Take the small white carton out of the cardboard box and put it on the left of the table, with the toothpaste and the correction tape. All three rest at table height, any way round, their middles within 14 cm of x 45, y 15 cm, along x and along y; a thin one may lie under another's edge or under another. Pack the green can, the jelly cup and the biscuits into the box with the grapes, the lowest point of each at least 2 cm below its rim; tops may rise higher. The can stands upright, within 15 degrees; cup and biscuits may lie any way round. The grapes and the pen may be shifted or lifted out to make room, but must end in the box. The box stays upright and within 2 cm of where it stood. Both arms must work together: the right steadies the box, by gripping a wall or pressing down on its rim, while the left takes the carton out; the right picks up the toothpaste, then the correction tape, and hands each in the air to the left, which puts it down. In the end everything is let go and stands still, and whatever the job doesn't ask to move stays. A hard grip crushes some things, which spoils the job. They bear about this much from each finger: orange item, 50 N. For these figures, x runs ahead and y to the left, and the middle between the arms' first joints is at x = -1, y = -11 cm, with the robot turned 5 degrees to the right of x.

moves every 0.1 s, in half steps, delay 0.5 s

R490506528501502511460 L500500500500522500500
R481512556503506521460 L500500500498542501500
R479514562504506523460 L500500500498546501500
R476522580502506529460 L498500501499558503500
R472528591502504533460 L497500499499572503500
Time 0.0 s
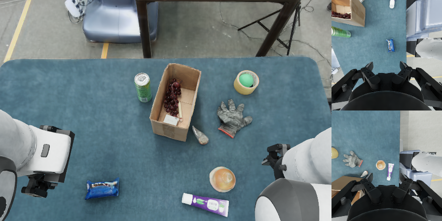C568 R562645261498600496494496400085e554556147 L436641273498600503491502400085e430557153

R468530603502504537461 L497500499497584504500
R476526580501502527475 L497500499499562503500
R478526583501504527491 L497500499499564503500
R473524588502504529500 L496500500499572503500
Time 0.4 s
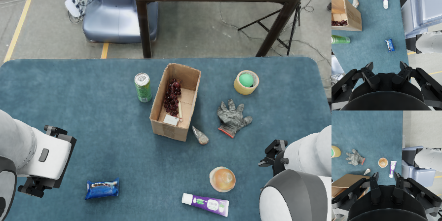C568 R560645267490599499491498400040e556554152 L437641273498600503472502404085e428557153

R469524597505506534500 L496498500497584504500
R478520576503504526500 L496498497499562503500
R480524580503504526499 L496498497499564503500
R475526587505504529499 L495498496497572504500
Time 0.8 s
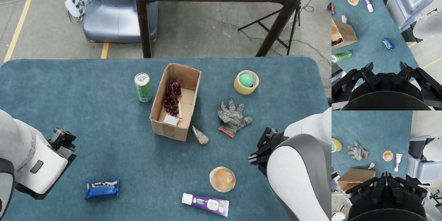C568 R557648278475597501488498401001e559550164 L437641273499600503441501419085e423557154

R470526599508506532499 L495498496497584504500
R482524579506504524499 L497496495499562503500
R482526583506504524499 L511500503497546502490
R478526588507504526499 L522504511495534503490
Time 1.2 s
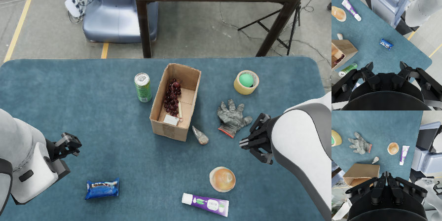C568 R553650288461592504485498401001e560549176 L437641274499600503417500444085e419557155

R473526600508506532499 L532508521492532502491
R481524577505504522499 L523510521492524502500
R482526579506502524499 L530518534490526503500
R476524584507502528499 L538524543488530502500
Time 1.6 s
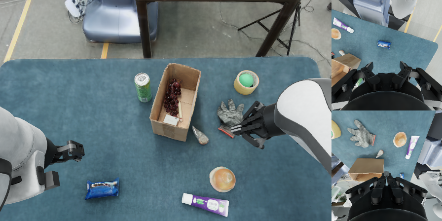C568 R548653300447584509481498402001e561549189 L438641274499600503403500476079e415557156

R470522594509504534499 L550528553487534501500
R481520572506502524499 L540524544487526501500
R481524577506502524499 L546526546486526499500
R479522582507504528499 L549526548485528497500
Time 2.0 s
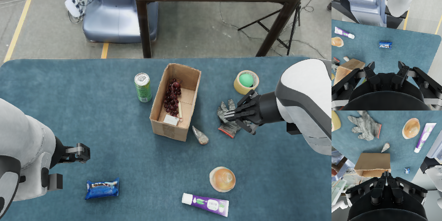C568 R546655310439578514478500403001e560551199 L442641275499600502401500487075e414556160

R474520594509504534499 L559526552486532496500
R483520576508502527499 L549522544488524495500
R480524580509500525499 L552524544486524496500
R473524583509500525499 L553526546486526496500
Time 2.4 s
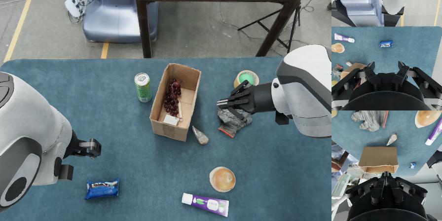C568 R542657321430569518475500403001e560554210 L448644280497600498400497501075e416553169

R465522593508500527499 L557526549486530496500
R470520578507500521499 L548524542486526496500
R471522580506500519499 L558528548485530497500
R470522583509498520499 L567530554483534498500
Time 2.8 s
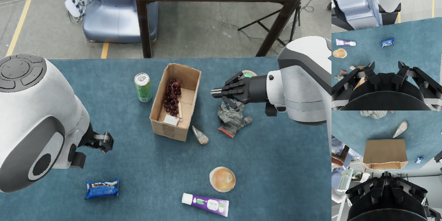C568 R538660333421557523472500404001e559560222 L455646286497600494401498516075e420550180

R472516573508498518499 L562528550483532498500
R482512551506498515499 L567532554482534501500
R492510532505498509499 L570534557480538502500
R498502517504498507499 L562528550482534501500
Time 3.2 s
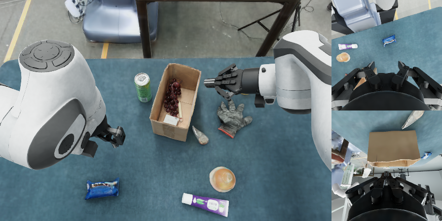C568 R533662344416549525471499404001e560566231 L462649292497599490405500530075e425549190

R500496512504500507499 L568530554481536503500
R499494507504500507499 L572530556481538503500
R498496505504500507499 L566526548483534502500
R498500505503500505499 L572530552481534503500
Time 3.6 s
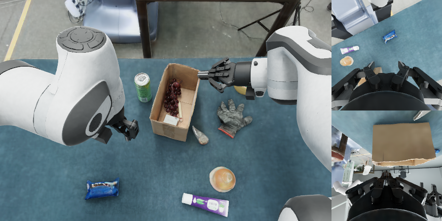C568 R530665350414545525471499404001e560570237 L471652299494599486411501546075e433550201

R499504503 L574532555481538503500
R499504503 L565528547484532504500
R499504503 L570530553482536505500
L573532553482538505500
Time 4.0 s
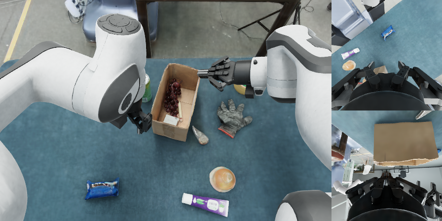C568 R530664351414543526471499404001e560571238 L478654305489598483420502560075e441552210

L564528549484534504500
L564528549485532506500
L556528547485530506500e540564581
L552524544486530508500e522562581
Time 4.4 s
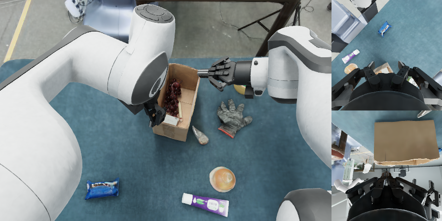C568 R530664351413542526471500404001e561572238 L488658312483596480433503574075e451558221

L540522544488526507500
L520516537491518505500
L511514533493514504500
L507512528493514504500e495538549
